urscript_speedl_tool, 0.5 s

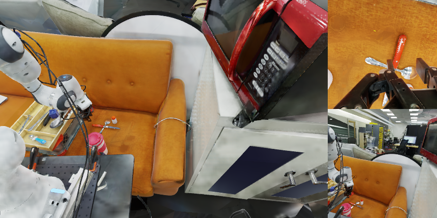R -483 923 631, 2 100 -1, -9 1 100, 39. Camera 1092, 0 80 61, 100 0 0

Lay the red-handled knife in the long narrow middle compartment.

speedl(in_tool([-0.059, -0.008, 0.098, 0.01, -0.01, 0.34]), a=5)
rq_move(142)
